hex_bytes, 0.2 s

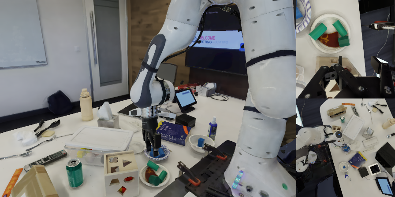R 31 484 633, 11 96 -26, 42 -28 -86, 67. Camera 661, 1 34 94, 100 -2 0

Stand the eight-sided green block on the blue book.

8117D18E47CE8537473E0
